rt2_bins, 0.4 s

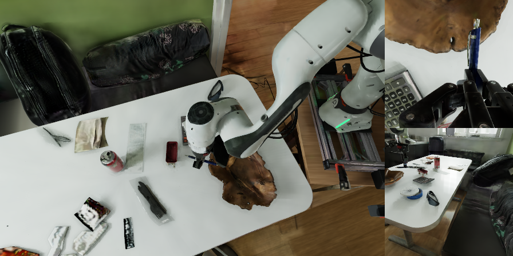R 606 259 93, -5 3 -100, 27 96 2, 11. Camera 630 518 878, 3 -45 -89, -100 -6 0

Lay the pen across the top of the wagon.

0 163 115 127 126 123 150 255
